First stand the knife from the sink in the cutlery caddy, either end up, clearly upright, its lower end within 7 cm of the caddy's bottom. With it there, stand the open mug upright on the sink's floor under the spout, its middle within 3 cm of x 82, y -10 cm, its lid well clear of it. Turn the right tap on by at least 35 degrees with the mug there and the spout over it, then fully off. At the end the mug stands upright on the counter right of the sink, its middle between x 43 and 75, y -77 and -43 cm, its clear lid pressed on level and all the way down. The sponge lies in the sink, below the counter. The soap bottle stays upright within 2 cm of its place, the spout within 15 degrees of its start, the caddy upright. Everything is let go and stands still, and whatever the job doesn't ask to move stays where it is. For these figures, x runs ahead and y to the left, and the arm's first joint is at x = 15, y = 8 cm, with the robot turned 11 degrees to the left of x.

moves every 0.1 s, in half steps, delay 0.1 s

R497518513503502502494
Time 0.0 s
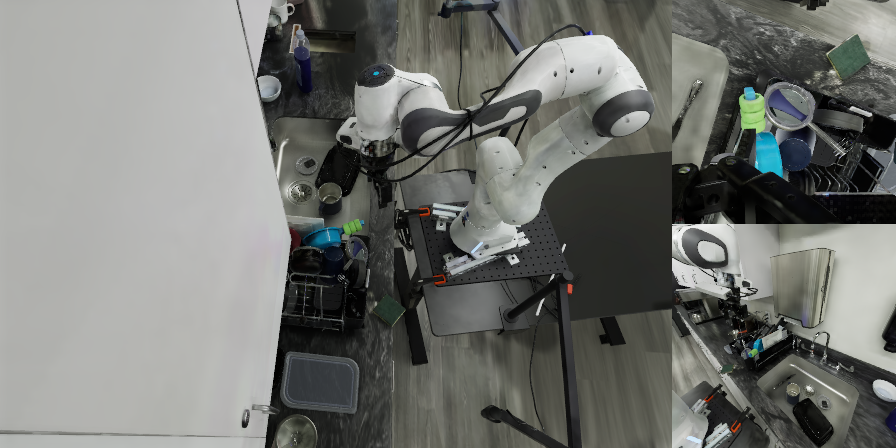C563 R530737390508598483526481405088e644667415

R493536528509504505494
R488558547514508508494
R486576560517510511500
R486584566518512512500
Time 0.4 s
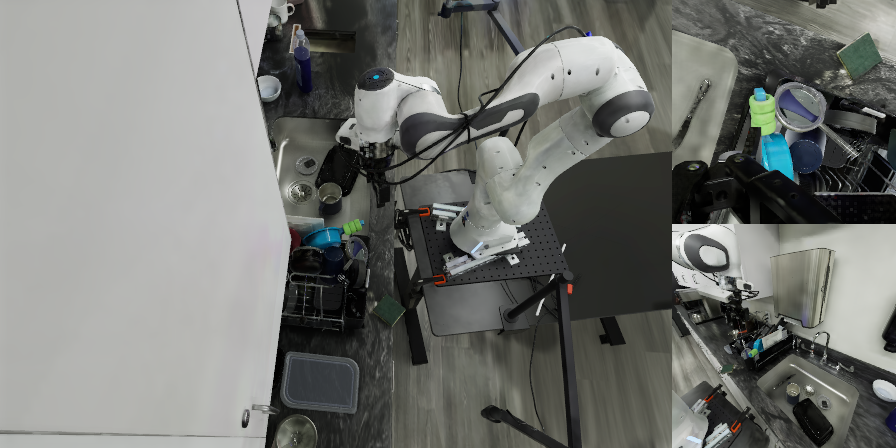C563 R528743394506599487525486404081e644667414

R491562549515510510500
R493560548516510512491
R489562553517510514491
R488572560520512513493
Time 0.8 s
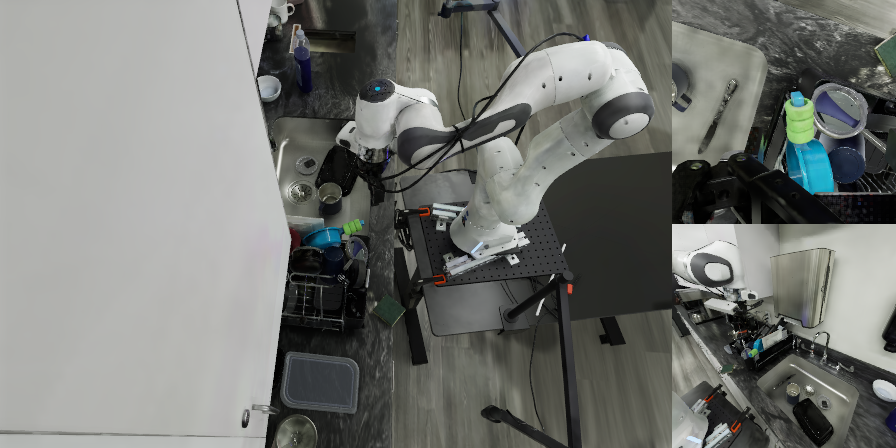C563 R527752400502600492522492403076e644667413

R494556546517510511500
R494558546517510511500
R490562551518510512500
R487572558520512513500
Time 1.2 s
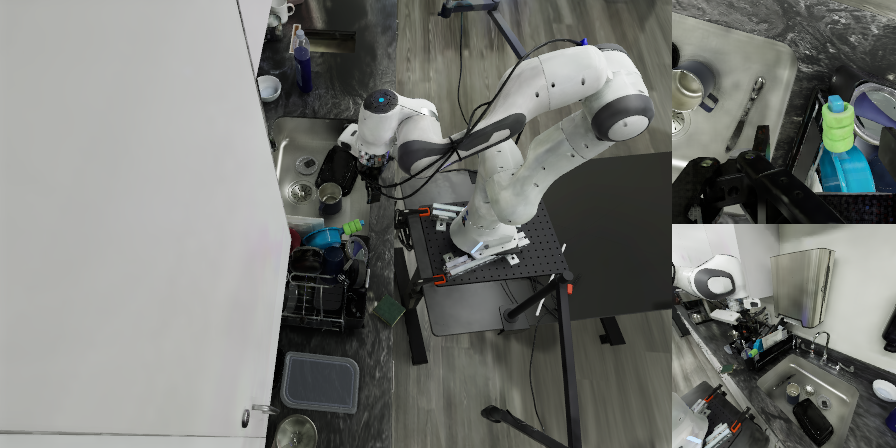C563 R525760407497600499518499402072e644667412

R491558547515510510500
R491562544514510508489
R487566548514510511489
R485576554516512512491
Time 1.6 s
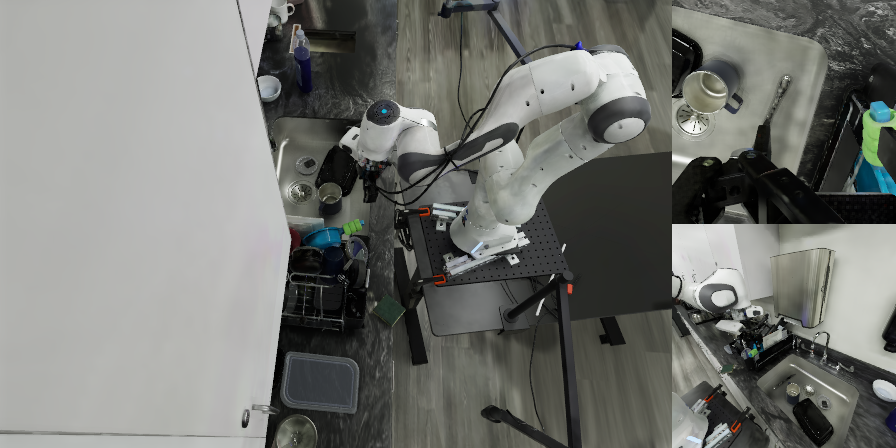C563 R524770414493600506514506401067e642666410

R490560541514508508500
R489564540512508507500
R486566540513510510500
R483578548513512510500
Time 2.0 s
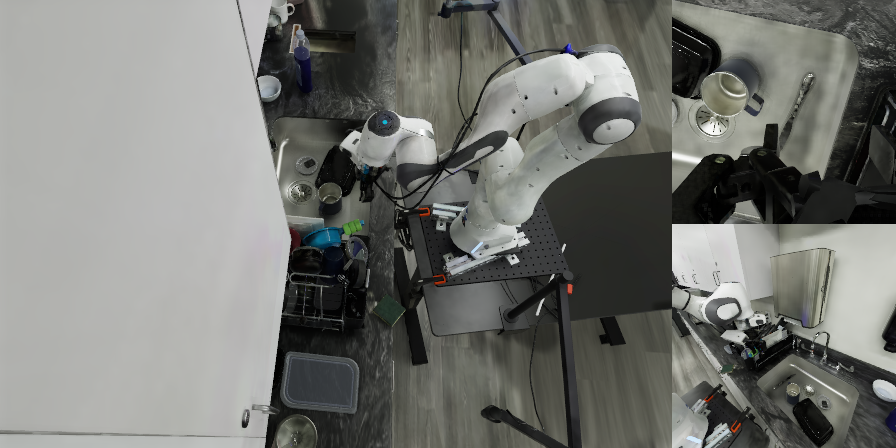C563 R522779420490599511510512401062e637665409

R490562535509508507500
R488568534508508506494
R484572533508510506494
R481582536508510509495
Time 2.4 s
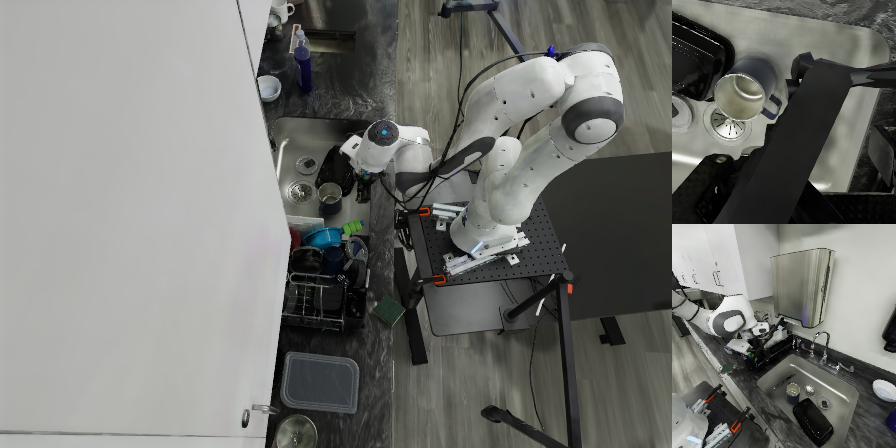C563 R520789425487598516505516401058e628663408

R487566526506508505500
R485572522503508505495
R481576521501508506495
R479586524501510506495
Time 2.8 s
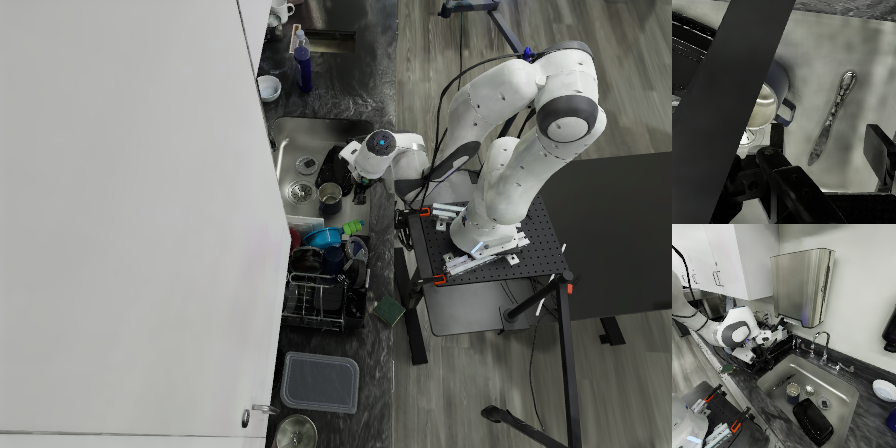C563 R518799429485597519501519402053e616662408

R482568519499508504500
R476574514496508502492
R467576509495508503492
R463588509495510503493
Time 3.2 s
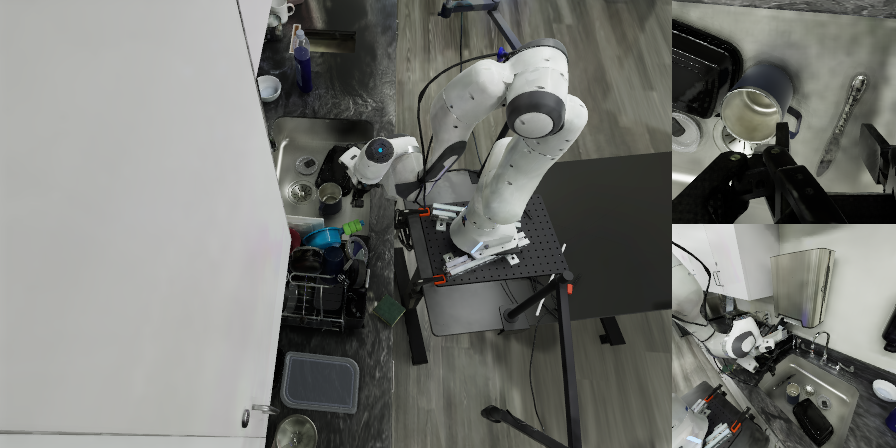C563 R517810432484597519497519402046e603664411

R469570506496508502500
R468576505492508501500
R463580504490510500500
R460590502487510500500
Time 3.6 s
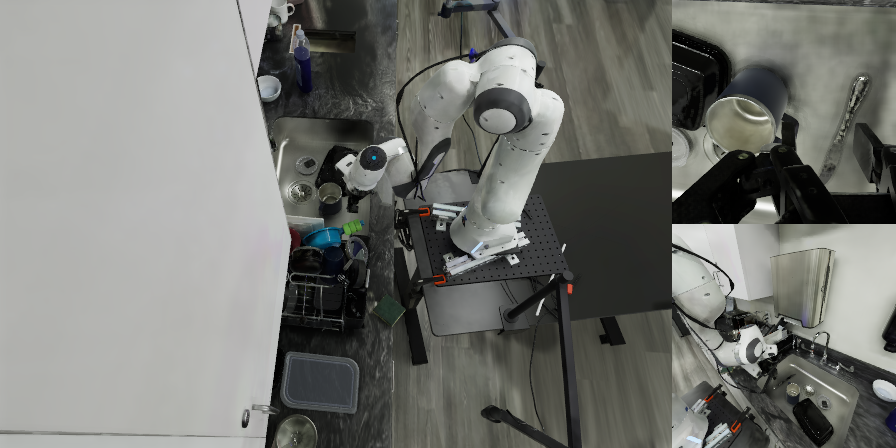C563 R514820432485597517493517402042e589668416

R468572502490508500500
R465576495488508498500
R463580491486508499500
R460588486484508498500
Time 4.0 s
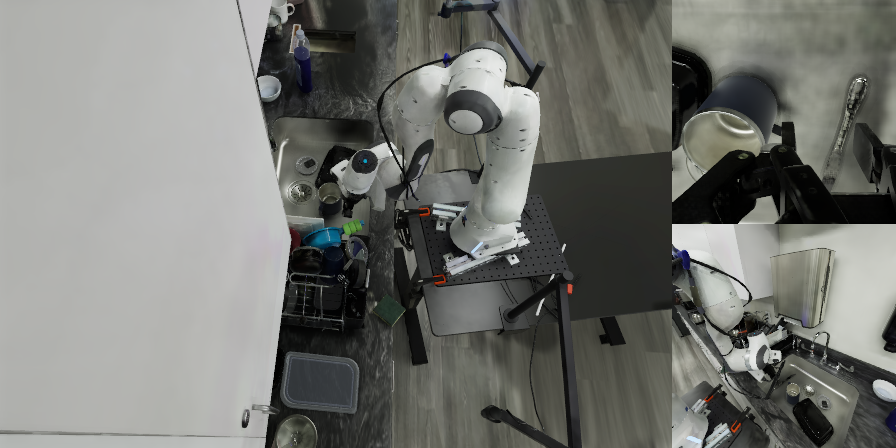C563 R511831432487598512490511401042e577674421

R467570489486508499500
R464574484484508498500
R462578480481508498500
R461580479481508498500
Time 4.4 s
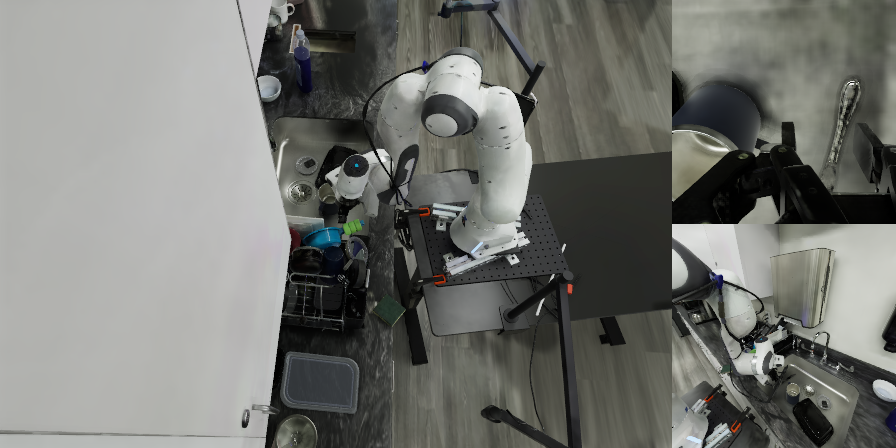C563 R507842430489599506486505401042e567682425

R465568483484506498500
R468562485486504499500
R470554486486504499500
R474546487487504500500
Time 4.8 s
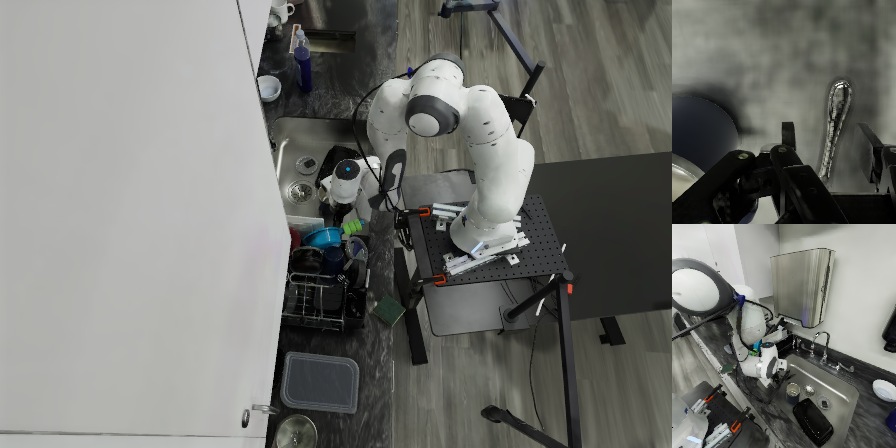C563 R504852427492600500482498402042e560690431

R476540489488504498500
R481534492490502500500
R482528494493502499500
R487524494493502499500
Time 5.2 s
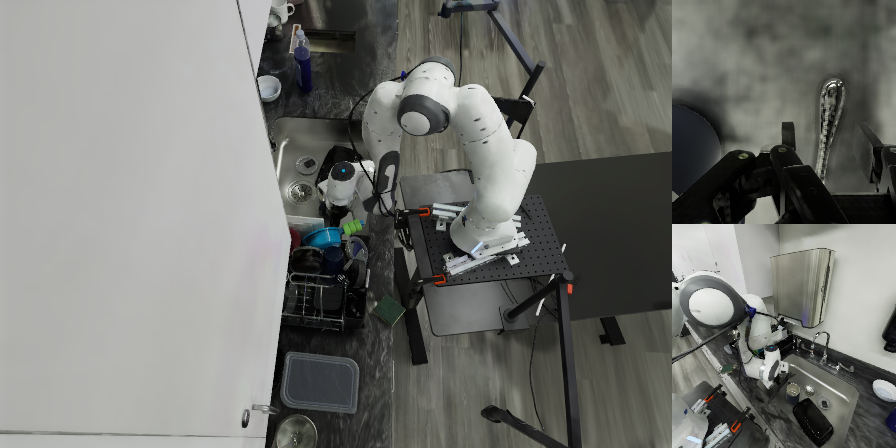C563 R502857425492600495481494402042e557696436

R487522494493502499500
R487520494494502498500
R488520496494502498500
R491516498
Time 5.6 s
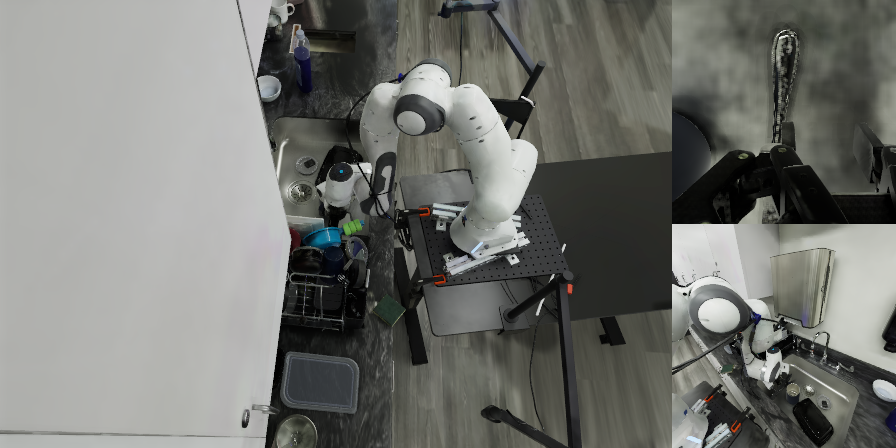C563 R500860424492599492479491403042e556699438

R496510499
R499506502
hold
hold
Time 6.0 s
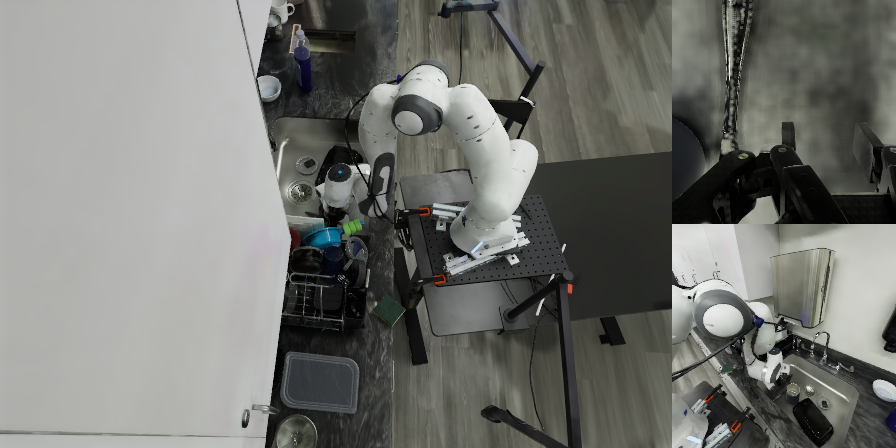C563 R499862424492599491479490403042e555701439

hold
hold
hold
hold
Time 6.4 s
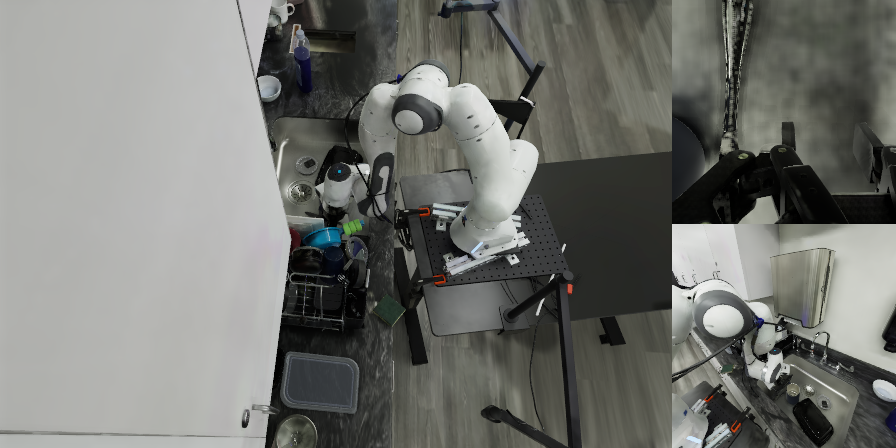C563 R499862424493599491479489403042e556701440

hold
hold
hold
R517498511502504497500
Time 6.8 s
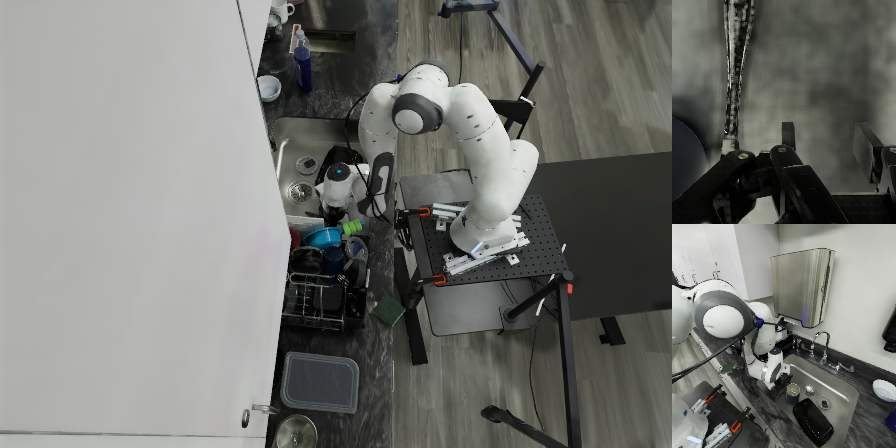C563 R499862424493599491479490403042e556701440

R535498520506508492500
R558498536508512486500
R579496545511516483500
R578492544511516486500
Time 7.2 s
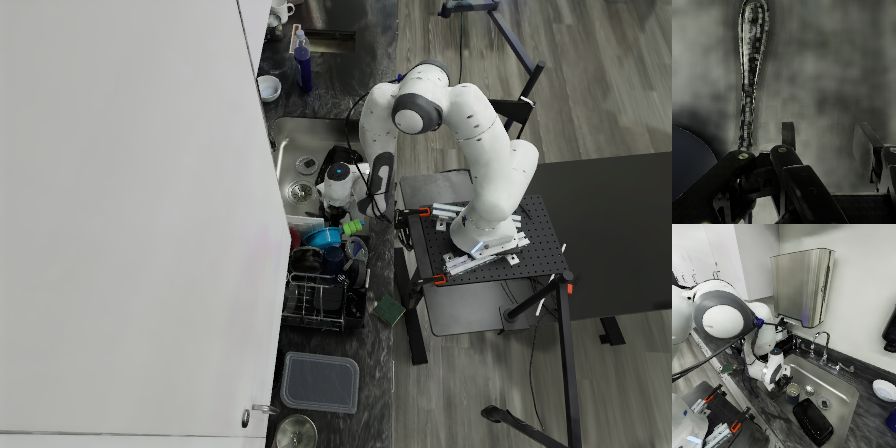C563 R504864428498600493475493403042e556701440

R574494538510516487500
R565498534510514490500
R556500526509512492500
R540506517509508495500
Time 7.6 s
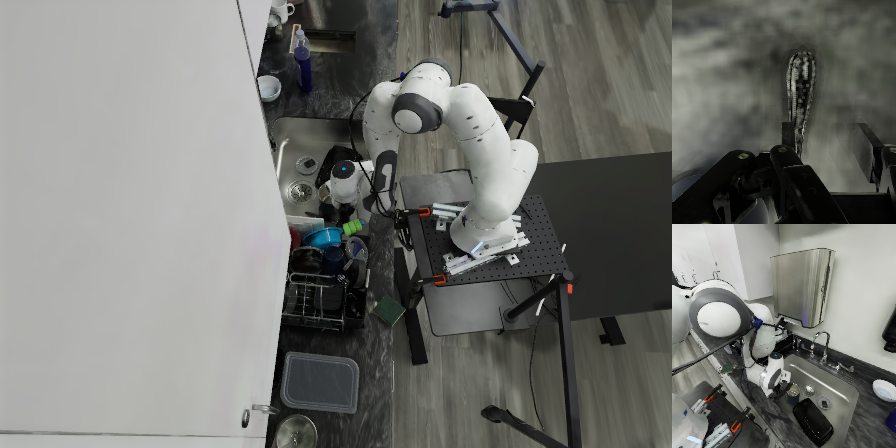C563 R513866433504600496470497405042e556701440

R527510508507506498500
R516514502506506499500
R508514499
R503514500
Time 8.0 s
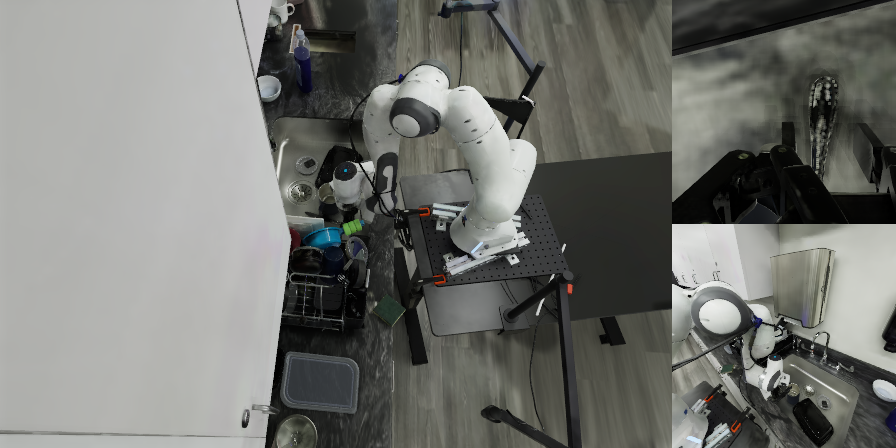C563 R517868434507600498469500405042e555701438

R499514502502504504500
R493514502501504506500
R493514502501504506500
R490516503502504507500
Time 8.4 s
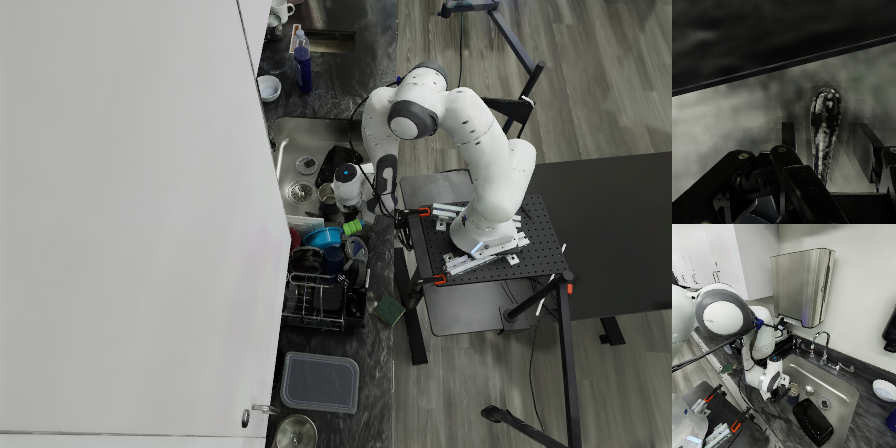C563 R518870434508600498469500405042e554703438

R490516503502504507500
R492512501502504507500
R492508501501504506500
R492504501501504506500
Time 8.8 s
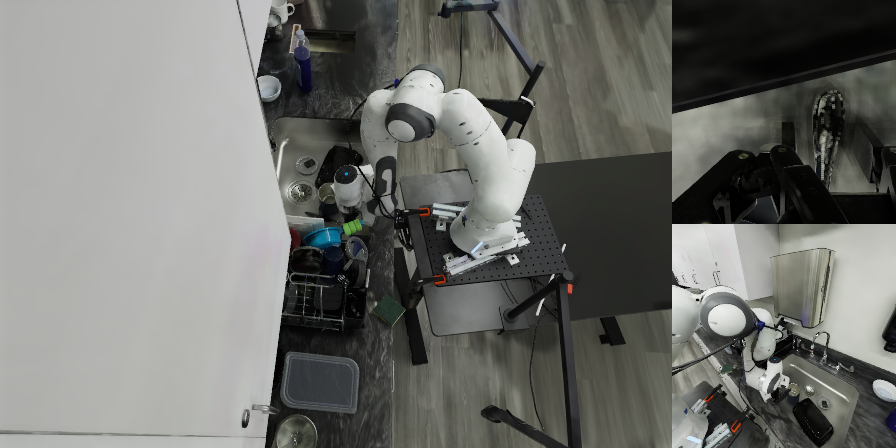C563 R518872434508600498469500405042e553704438

R500500500500500500500
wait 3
R500500500500500500460
R500500500500500500460
R502502501500500500460
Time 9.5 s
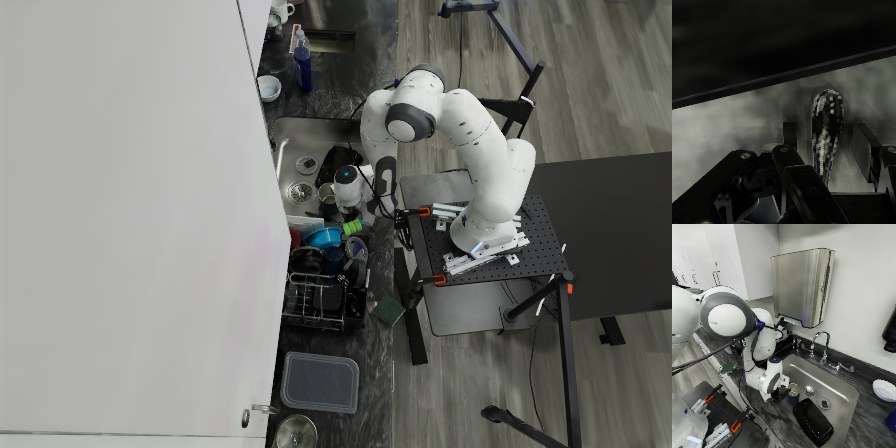C563 R517872434507600497469500405031e553704438

R505498504501500498469
R506498502500500500478
R506498502500500500482
R506498502500500500482
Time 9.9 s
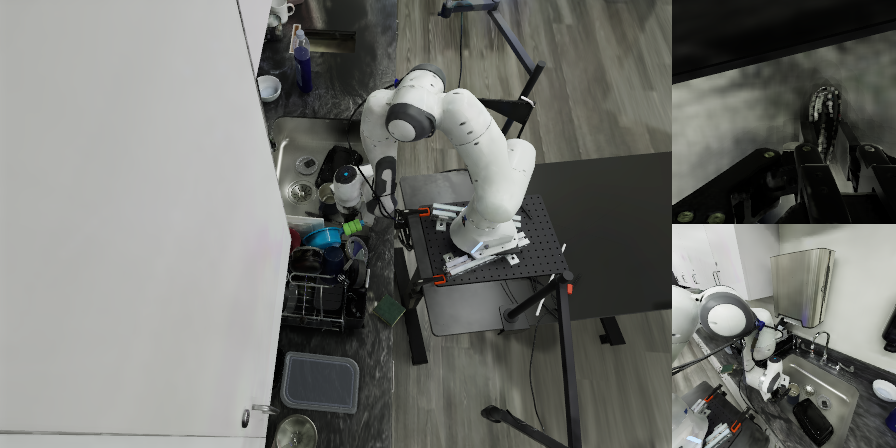C563 R517871434507600497469500405018e553704438

R506498502500500500482
R506498502
R506498502
R506498502
R506498502
R506498502
R505490497500492500490
R502484491500484500490
R501474486501470498490
R498466480503458500490
R497434488512454502490
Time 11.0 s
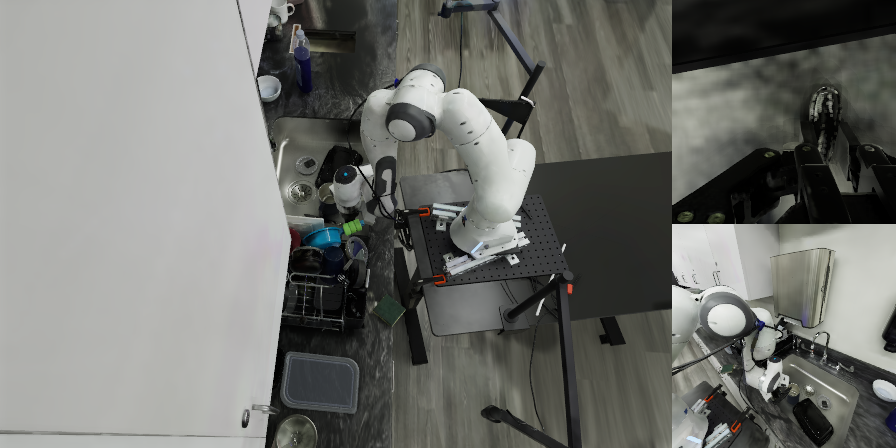C563 R517871433508600498478499403019e553703437

R497402500521452506490
R500368516532454508490
R503344525538456510490
R506328525541460512490
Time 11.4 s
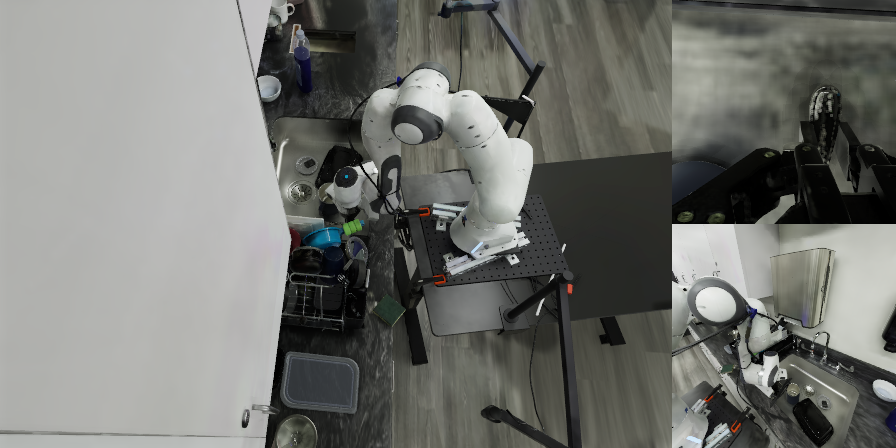C563 R517862434506600507501507400019e556696430

R507322523543464514490
R511320519543466514490
R513320516541468512490
R514318511541470512490
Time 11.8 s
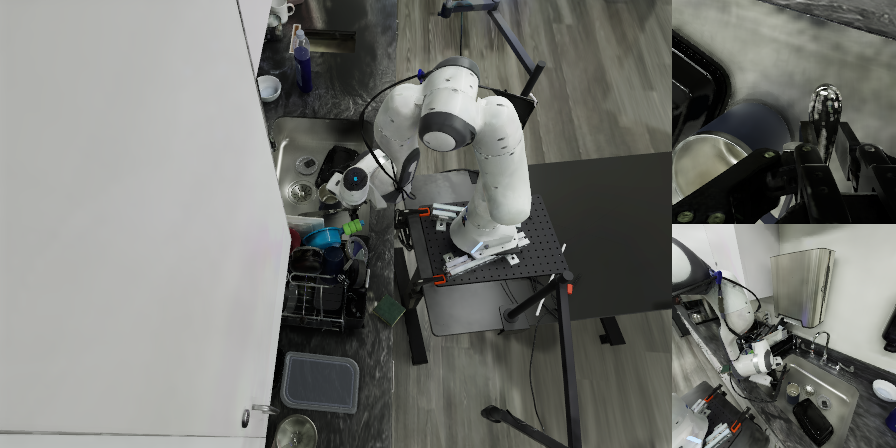C563 R516841439498596528521528406019e568680416

R515314507543470511490
R513360500530480511490
R514358496531480509490
R514354498535478507490
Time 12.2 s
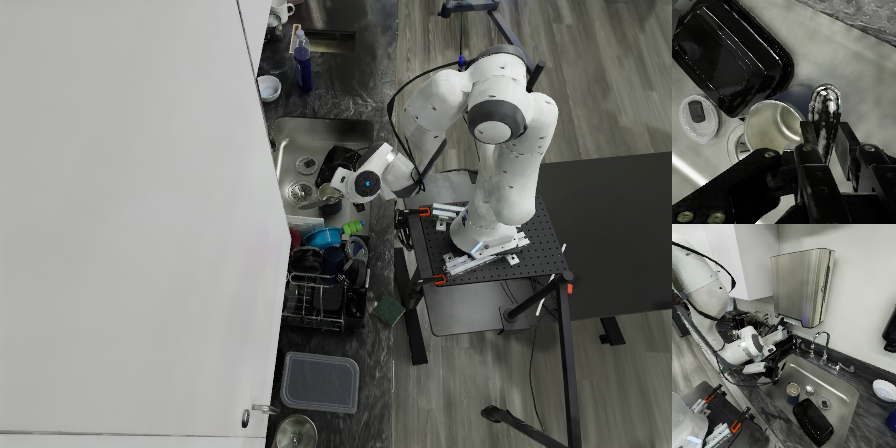C563 R517819441491589545532546417019e589668411

R512336497542476505490
R509322492543472506490
R509314489545472508490
R510314490543472506490
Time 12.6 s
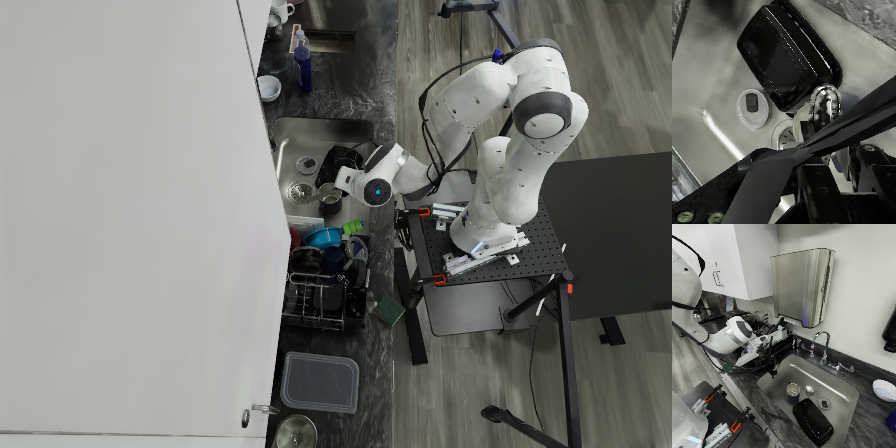C563 R519799442486578561541561432019e608663411

R513316487543472506490
R514320483543472506490
R514328470543472504490
R513336462544470502490
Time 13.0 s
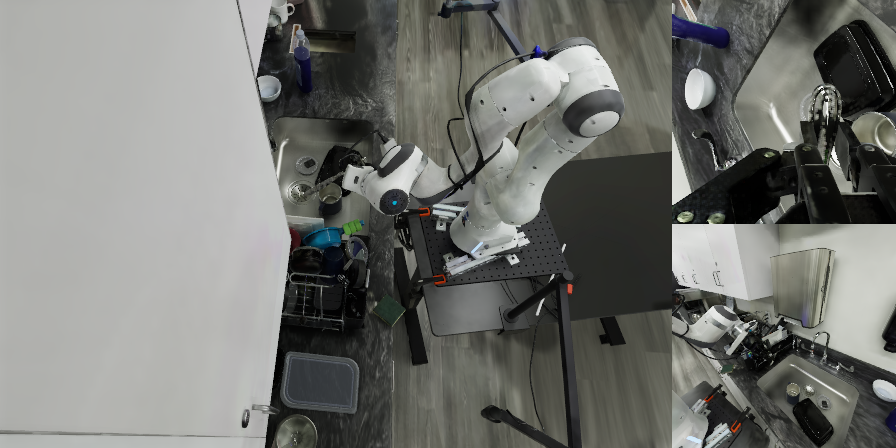C563 R520774441478561576549574454019e628663411

R510348449543468501490
R507358439541468500490
R506370428541466497490
R503380418541464497490
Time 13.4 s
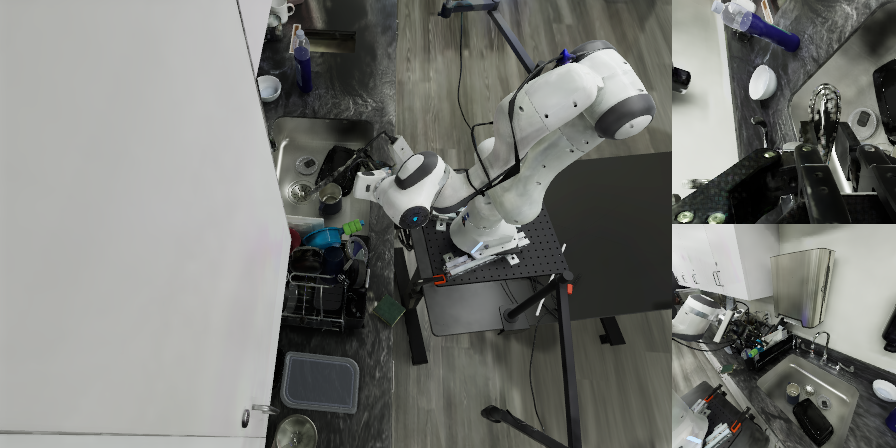C563 R521753435467544584556580480019e642667413

R503392406541464494490
R501400396539464493490
R499416395535466492490
R497430395531468494490
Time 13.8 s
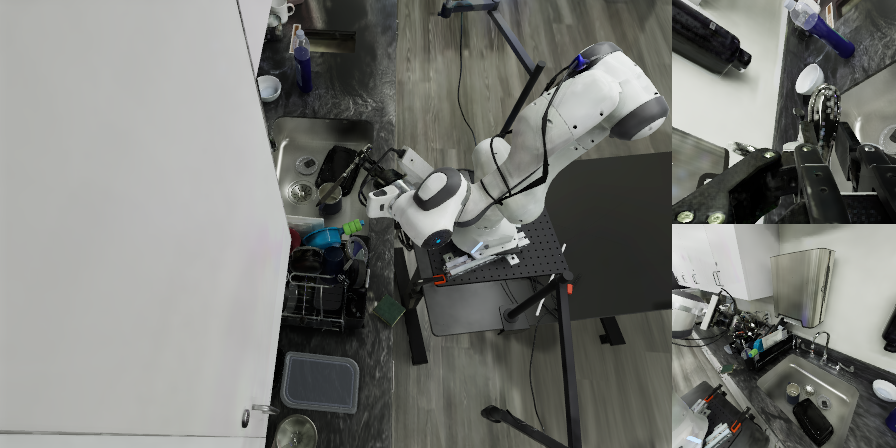C563 R521739423455528585562578507019e648669414

R495440404525472494490
R492448401523474493490
R490450397522474492490
R489454392522474492490
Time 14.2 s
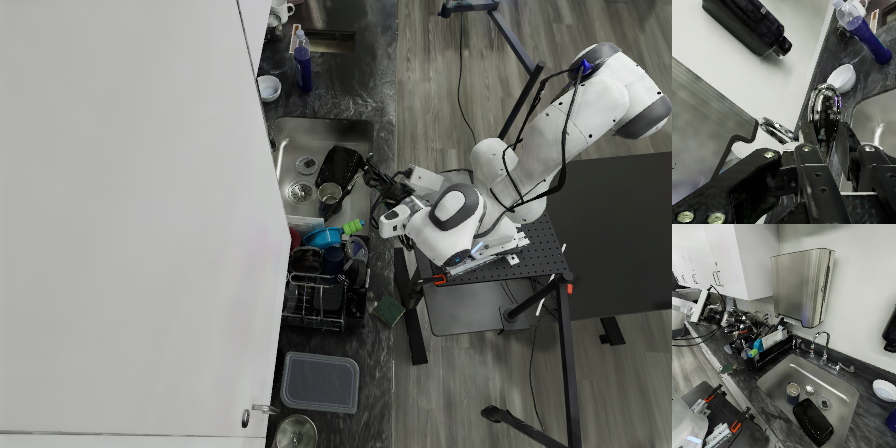C563 R522733410445518582564571527019e650670415

R487460385520474491490
R486466382519476489490
R485470378519476489490
R486476402513482493490
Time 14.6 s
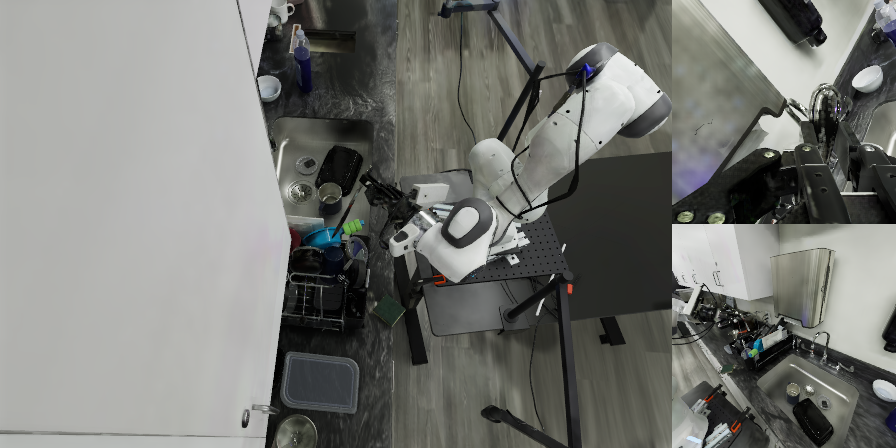C563 R522728397436512576564563544019e648669414

R487480400513482493490
R488480396515480491490
R488478383516478490490
R489478402511482493490
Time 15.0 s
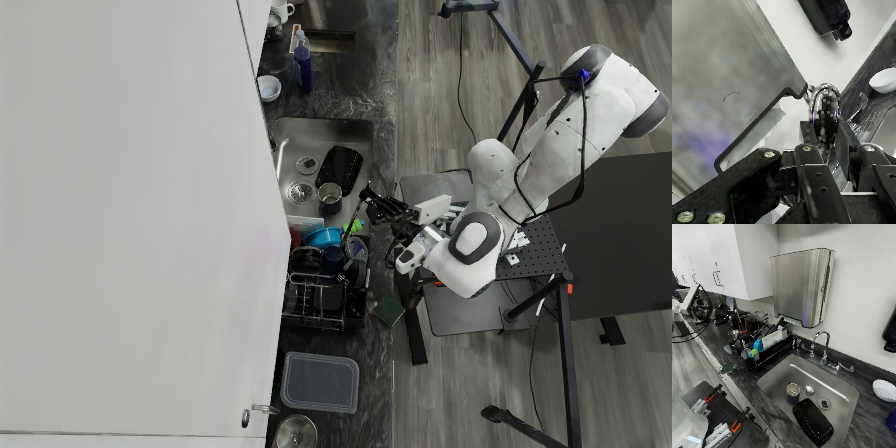C563 R521727385431510571564554555018e645667412

R487476398512482494490
R487476395513480493490
R486474382517476491490
R486476399512480494490
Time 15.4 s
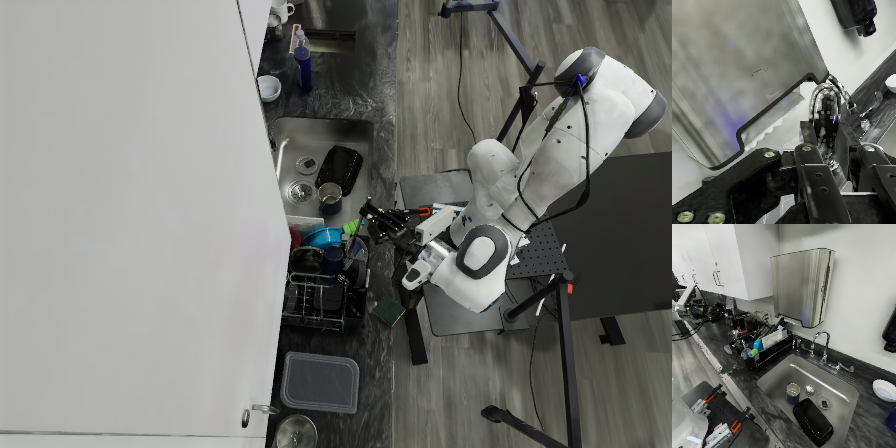C563 R521726374426509566563545564018e641666409

R484476395515478494490
R482476388518476494490
R481476380521474493490
R478484373523470493490
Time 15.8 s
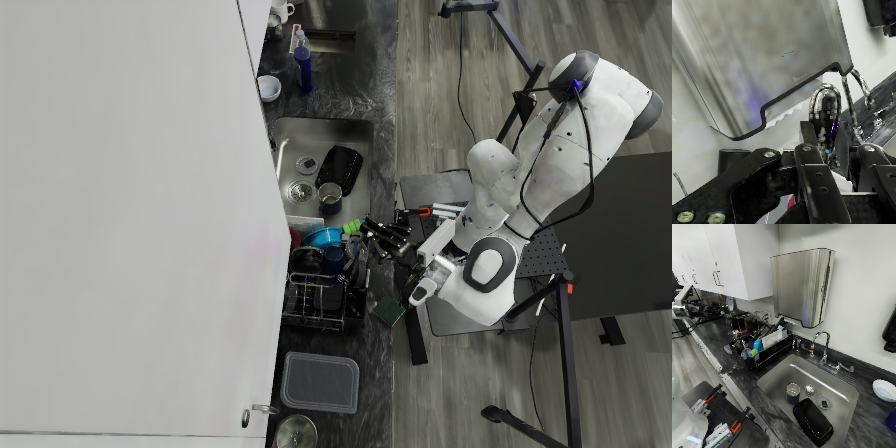C563 R520725362421508560559535573018e637665407

R475490370526470493490
R477494387522472495490
R470506390527472496490
R466516389531468494490
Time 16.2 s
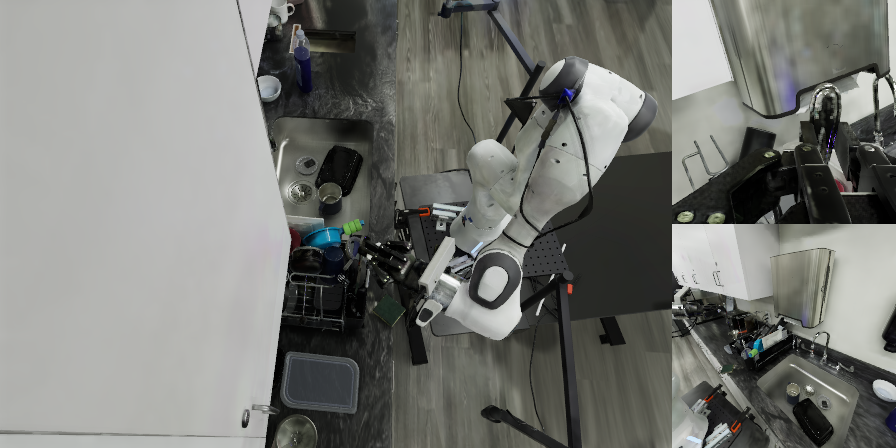C563 R518726349415506552552520583018e632664403

R471512408524474496490
R470524410524472496490
R468526411525472497490
R471522418521472496490
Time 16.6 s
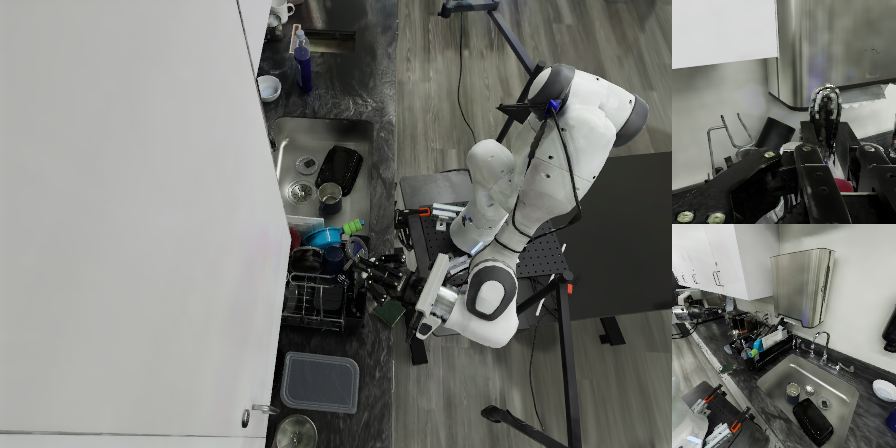C563 R515730341410501544544504590018e625663398

R473528425517476498490
R475526432512478497490
R478526434510480497490
R479522440507482498490
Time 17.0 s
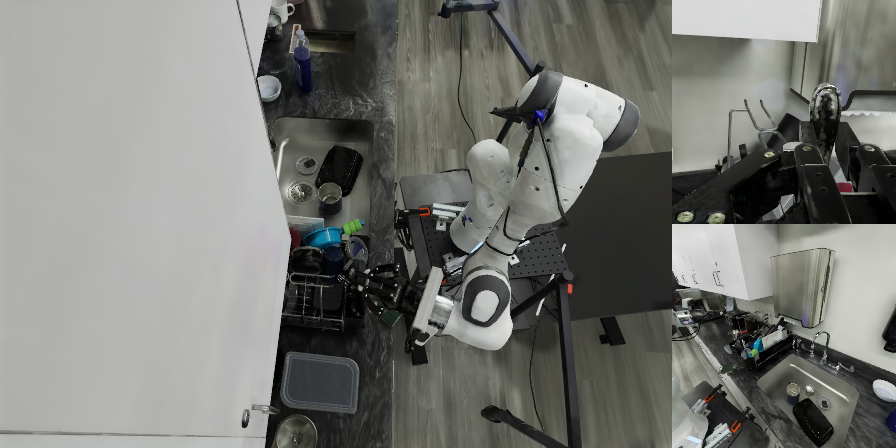C563 R512736335407499536536491593018e620663394

R484512446503484500490
R486508453499486502490
R488506457496488502490
R488508460496490502490
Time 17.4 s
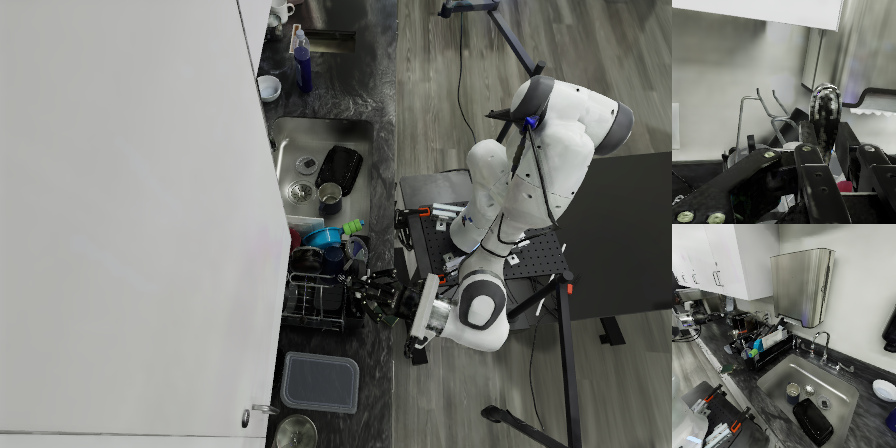C563 R512739333406499533533488593019e617664393

R490510461493490502490
R490510461493490502490
R490506464492490504490
R490500464491492505490
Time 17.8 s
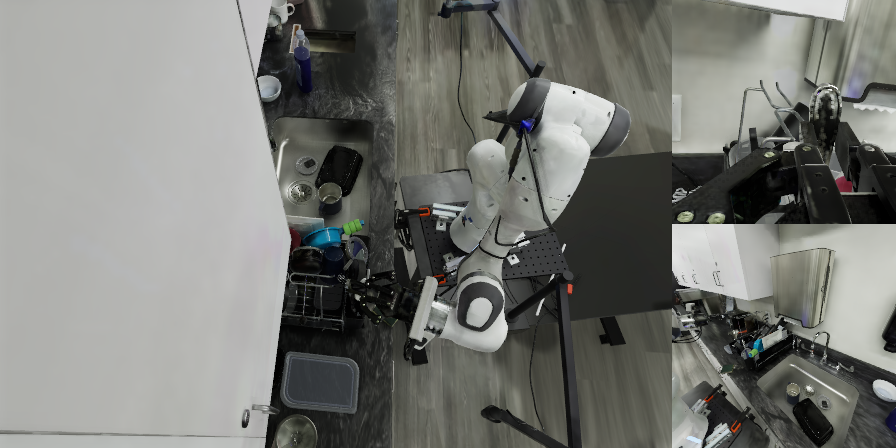C563 R511741332406500533533486593018e615664392

R492494465491492505490
R492490465491492505490
R492490465491492505490
R493488467492492507490
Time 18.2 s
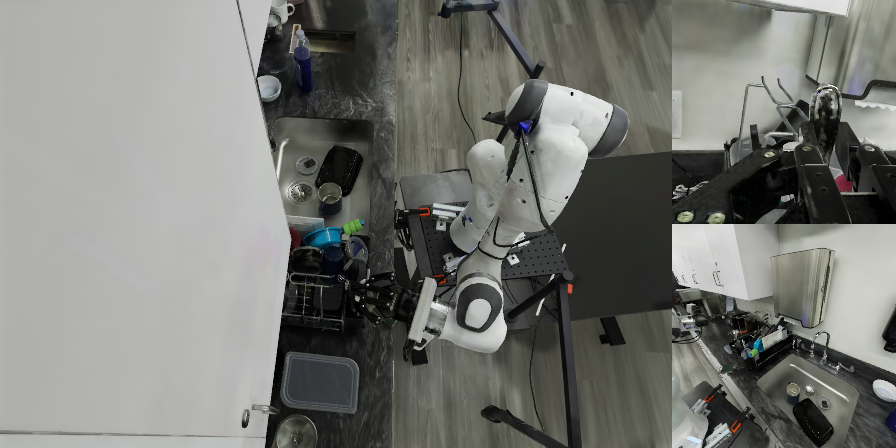C563 R511742332405500533532486594018e614664391

R494492472493492505490
R495498481495496503490
R496500492
hold
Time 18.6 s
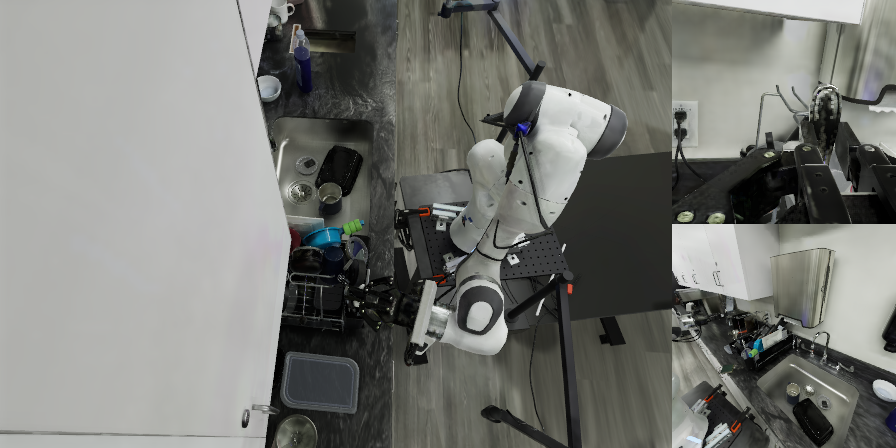C563 R510741328404499530529490595018e613664390

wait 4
R502502501
R502504501
R503508502
R503512502
